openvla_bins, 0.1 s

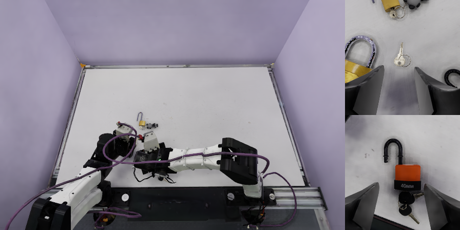R -82 206 925, -23 -6 97, 93 -31 20, 69. L -197 131 982, 38 -37 85, 90 37 -24, 44. Camera 953, -2 -51 -86

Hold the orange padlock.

128 129 130 128 128 128 200 128 128 128 128 128 128 128
